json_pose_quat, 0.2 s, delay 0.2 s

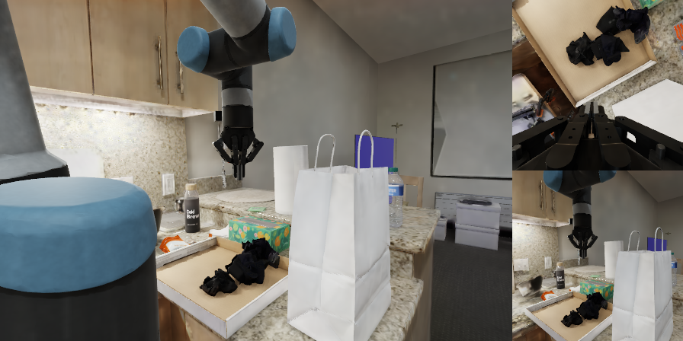R 378 198 333, -1 0 -100, 87 -50 -1, 1. Camera -49 -235 386, 75 66 -8, 66 -75 -2
{"arm": {"position": [0.378, 0.198, 0.333], "rotation": [0.001, -0.866, -0.501, 0.006], "gripper": 0.001}}

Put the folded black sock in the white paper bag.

{"arm": {"position": [0.378, 0.199, 0.331], "rotation": [0.001, -0.868, -0.497, 0.005], "gripper": 0.042}}
